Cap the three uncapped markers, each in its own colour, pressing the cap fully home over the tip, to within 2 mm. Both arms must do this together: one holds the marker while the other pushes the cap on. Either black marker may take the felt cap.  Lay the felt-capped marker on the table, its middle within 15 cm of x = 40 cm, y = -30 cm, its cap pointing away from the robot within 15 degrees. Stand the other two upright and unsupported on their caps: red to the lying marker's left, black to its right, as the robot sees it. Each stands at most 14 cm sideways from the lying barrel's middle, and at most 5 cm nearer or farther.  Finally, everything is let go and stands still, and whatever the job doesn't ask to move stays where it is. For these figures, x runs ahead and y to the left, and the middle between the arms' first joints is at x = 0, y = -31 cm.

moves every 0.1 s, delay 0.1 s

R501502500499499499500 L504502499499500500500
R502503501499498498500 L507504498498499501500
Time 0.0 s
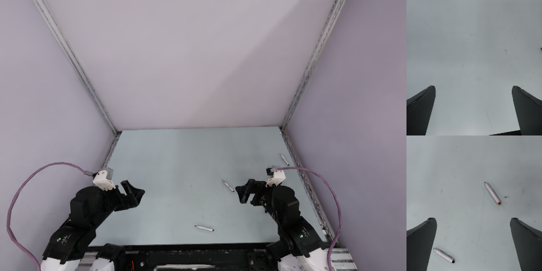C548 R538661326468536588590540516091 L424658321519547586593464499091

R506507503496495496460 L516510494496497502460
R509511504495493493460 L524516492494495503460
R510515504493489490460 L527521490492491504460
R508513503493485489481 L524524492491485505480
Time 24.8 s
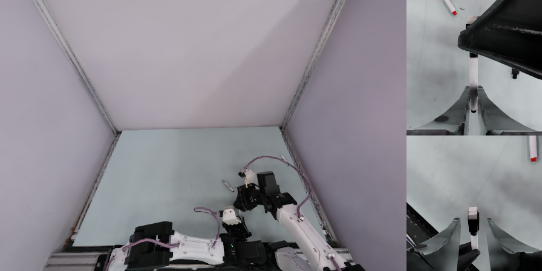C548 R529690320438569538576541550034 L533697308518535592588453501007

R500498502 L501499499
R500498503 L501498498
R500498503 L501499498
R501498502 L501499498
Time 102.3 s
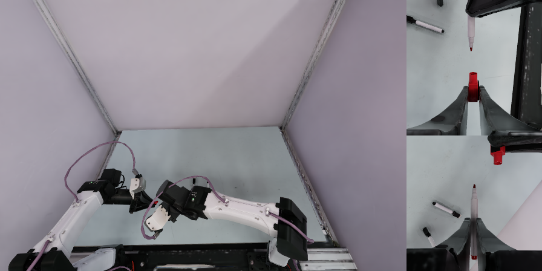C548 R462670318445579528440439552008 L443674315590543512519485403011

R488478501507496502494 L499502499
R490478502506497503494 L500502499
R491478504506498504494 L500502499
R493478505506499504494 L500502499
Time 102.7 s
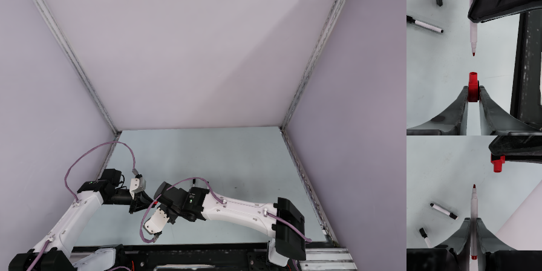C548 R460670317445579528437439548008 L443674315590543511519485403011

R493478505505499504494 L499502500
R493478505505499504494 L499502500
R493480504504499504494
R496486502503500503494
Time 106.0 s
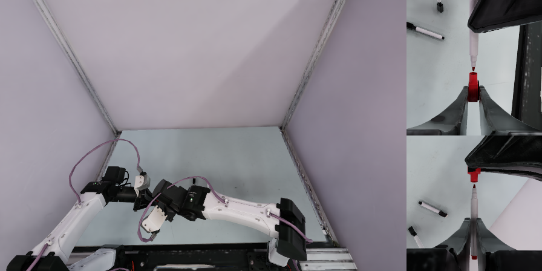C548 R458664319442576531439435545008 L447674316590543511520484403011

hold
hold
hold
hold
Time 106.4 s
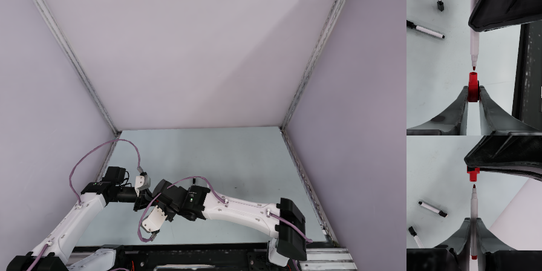C548 R458664319442576531439435545008 L447674317589543511520484403011

hold
L500499499500500499490
hold
L500498500500500498490
L501497500
L501496500501500497490
L502495501501500497490
L503494502502500497490
L504493502502500497490
L504493501501500497490
L505495500
L505496499499501497490
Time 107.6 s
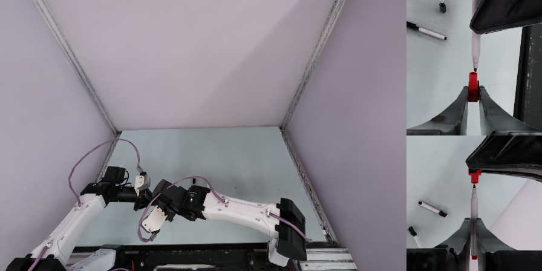C548 R458664319442576531439435545008 L447673317589543513521486403011

L504497499
L503496499
L503496499
L502497499
L502496500
L502497499
L502497500
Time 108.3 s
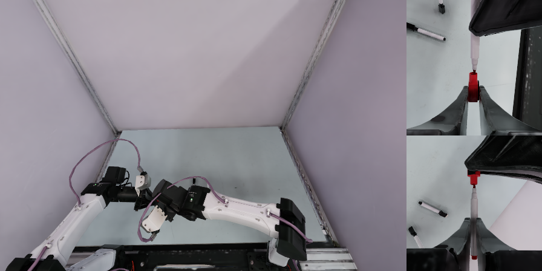C548 R458664319442576531439435545008 L448673317590542512520485403011

L502497500
L501498500
hold
hold
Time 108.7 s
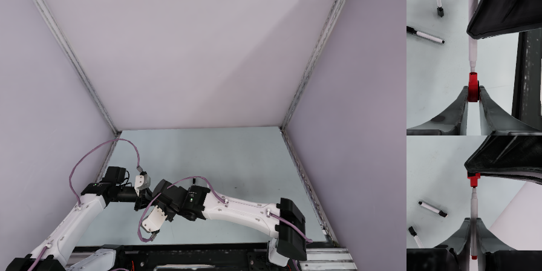C548 R458664319442576531439435545008 L449672317591541512519484403011

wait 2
L500499502
L501498502
L502497503
L504495503502500501490
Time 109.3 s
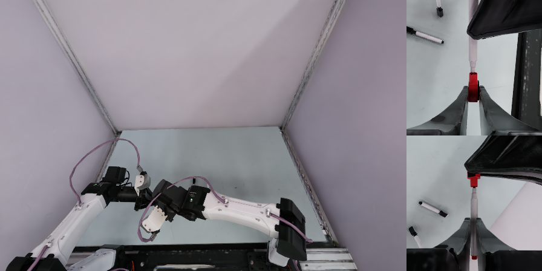C548 R458664319442576530439435545008 L449673317591541511519484403011

R499501499 L506493503501500500490
R498502498499499500494 L507492504
R496502496499498500494 L507490503502500499490
R495503495498497501494 L507489504503500499490
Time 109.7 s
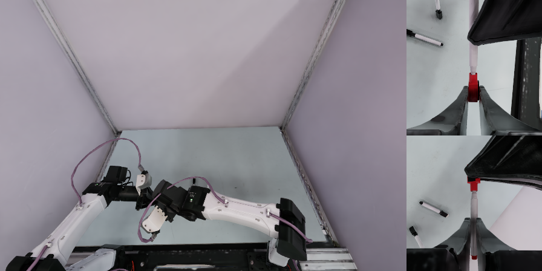C548 R459665318443576530438435545008 L450672317591540510518483403011

R493503494498497501494 L507487504504501498490
R491504492497496501494 L507485504505501498490
R491504492497496501494 L507484504506502497490
R491505491497495501494 L507483505506502497490
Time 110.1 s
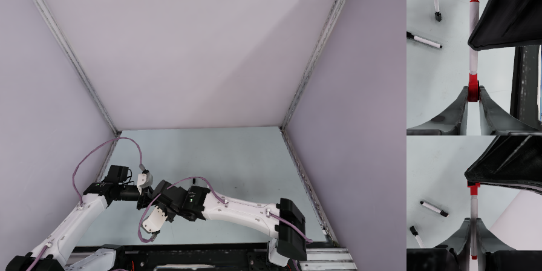C548 R459665318443576530438436545008 L451672317591540510518482403011

R490504492497495502494 L506484505506501497490
R491504493497496502494 L504485505506501498490
R491504493497496502494 L504485505506501498490
R491504493497496501494 L504486505507501498490
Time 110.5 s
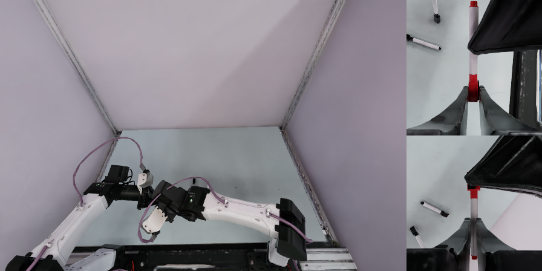C548 R459665318443576530438436545008 L452671317592539510518481403011

R492503494498497501494 L504486505506501499490
R494502496498497501494 L504487505506501499490
R496501498499498501494 L503490505505500500490
R498499500500499501494 L502492504504500500490
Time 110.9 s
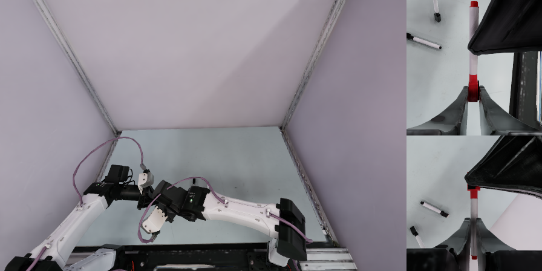C548 R459665318443576530438436545008 L452671317591541510519482404011

R499498501500500501494 L501494504503500500490
R500498502 L501495504
R501498503501501500494 L500497504502499500490
R500498503 L500497503
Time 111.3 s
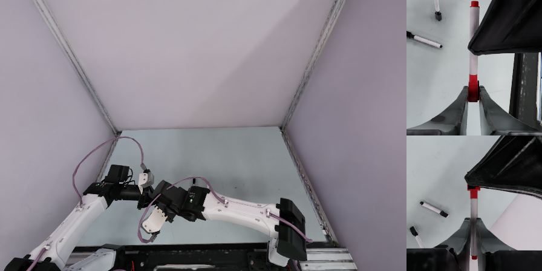C548 R459665318442576530438435545008 L452671317590541511519482404011

R500498503 L501497503
R500498503 L501497503
R501498503 L501497504
R501498503 L501497503
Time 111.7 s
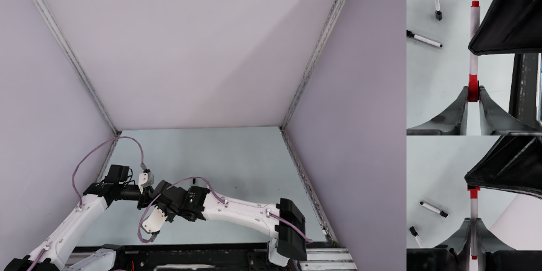C548 R459665318442576530438435545008 L452671317590542511520482404011

R501498503 L501497503
R501498502 L501497503
R500498502 L501497503
R500499501 L500498502
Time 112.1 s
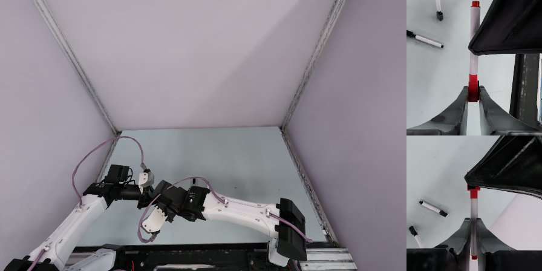C548 R459665318443576531439435545008 L452671318590542512520483404011

R500499501 L500498501
L500498501
L500498501
hold
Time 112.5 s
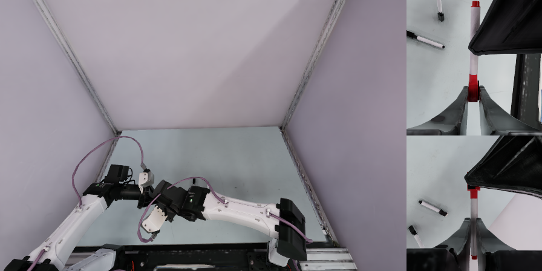C548 R459664319443576531439435545008 L452671318590542512520483404011

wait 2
L500499500500501500523
L500500500500501500523
L500500499500501500521
R502498502 L498509496497499502500
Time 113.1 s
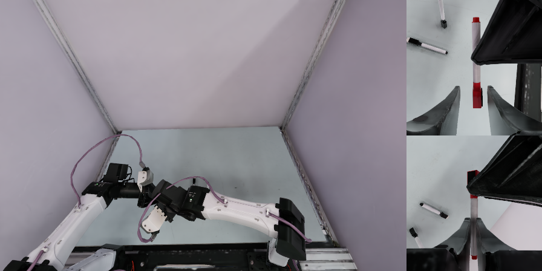C548 R458666318442577528438436546008 L453667320592538512518488402033

R504495503503502500494 L496514494495499504500
R504494504503502500494 L496514495495499504500
R504494504503502500494 L496514495495499504500
R504495503 L495513495495498504500
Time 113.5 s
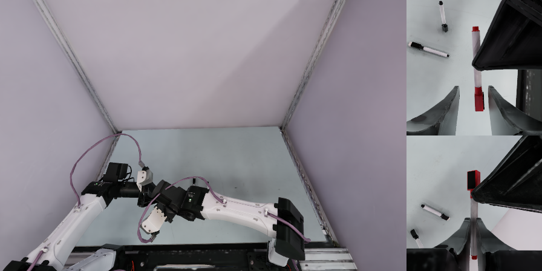C548 R458666318442577528438436545008 L453667319592538512518488402033

R503495503 L495512496495498503500
R502495501 L489506497496498503500
R502496500 L483499499
R501497500 L475493500
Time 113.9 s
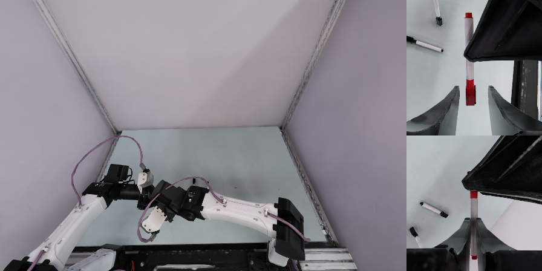C548 R458666318443576530438436545008 L452670317591540510518484403033

R501499501501499499494 L469485501501498500500
R502503505502498495494 L470481501502496499500
R503508508503498491494 L474481498501494497500
R504515514505497485494 L476483498499489495500
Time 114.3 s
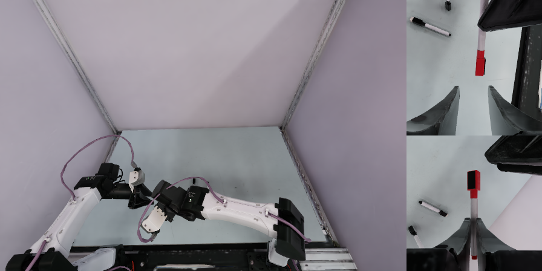C548 R458665319443576531438435544008 L442669318589544515525483405033

R505524519506497479494 L475483502498485495500
R507537523507497473494 L471481506499480494500
R510543524507496469494 L470480507499477494500
R514542526508496468494 L468480507499476494500
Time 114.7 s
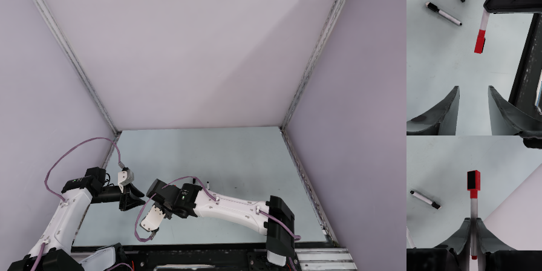C548 R457667322452581535428441537008 L432668318585544528540480411033

R515538528508496468494 L468481507497475494500
R517536530509497468494 L468483507496474493500
R518535531509497468494 L468483508495474493500
R519536531509497467494 L467482508496474493500
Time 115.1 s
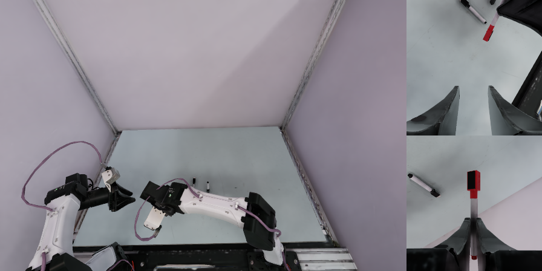C548 R457675329471586542414457529008 L421665320576543548561477424033

R520537530509497466494 L466483510496474494500
R520535529508497467494 L463483511497473495500
R521533528508497468494 L462482512498473496500
R521529525507498471494 L459482512498472498500
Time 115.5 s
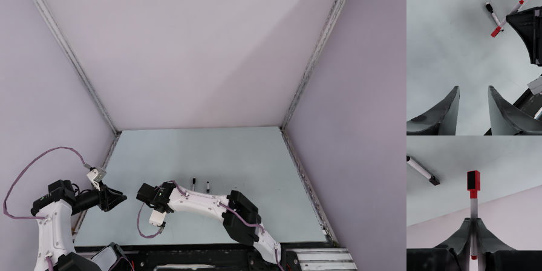C548 R458684336493586550404479521008 L410663321562542566578468447033

R521525522506499474494 L458483513497472499500
R519527517504499479494 L457484513496472499500
R518528513502500484494 L458485512497473500500
R517527510500500487494 L464486511498478501500
